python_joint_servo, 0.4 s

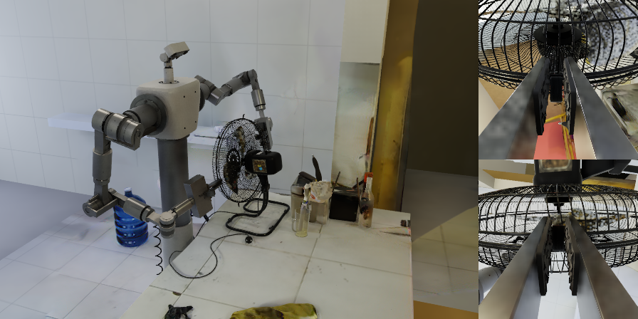R joints 75 -97 -82 -94 98 80 -21, 254 -51 244, 35 92 18, 18 12 -98, 9. L joints -60 7 126 -113 -13 -63 82, 325 376 310, 15 -98 -9, 18 12 -98, 10. Camera 941 -1678 998, -32 88 -34, 94 34 0
right.servo_j([1.312, -1.700, -1.435, -1.646, 1.706, 1.402, -0.368])
right.gripper.move(0.009)
left.servo_j([-1.050, 0.116, 2.206, -1.969, -0.220, -1.107, 1.427])
left.gripper.move(0.010)

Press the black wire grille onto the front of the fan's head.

right.servo_j([1.322, -1.686, -1.448, -1.639, 1.723, 1.388, -0.368])
right.gripper.move(0.000)
left.servo_j([-1.037, 0.093, 2.160, -1.959, -0.195, -1.101, 1.391])
left.gripper.move(0.000)
